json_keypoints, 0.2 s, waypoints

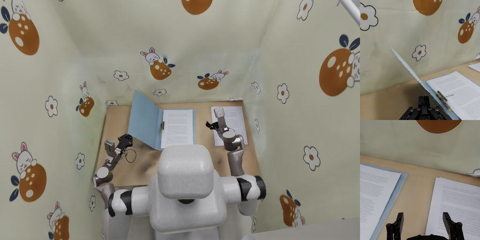R 471 -229 139, 80 12 -58, 16 -99 3, 70. L 423 267 186, 85 -52 -1, -52 -85 0, 0. Camera -147 18 1212, 52 -3 -85, -11 -99 -3
{"right": {"points": [374.6, -243.0, 209.2, 464.0, -184.9, 138.2, 478.4, -273.3, 140.5]}, "left": {"points": [320.5, 329.9, 187.2, 417.6, 258.6, 186.5, 428.0, 275.7, 186.5]}}

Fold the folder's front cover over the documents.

{"right": {"points": [374.8, -243.3, 209.3, 464.0, -184.9, 138.2, 478.6, -273.8, 140.4]}, "left": {"points": [327.2, 305.2, 202.2, 414.9, 222.8, 199.5, 427.7, 238.9, 199.6]}}
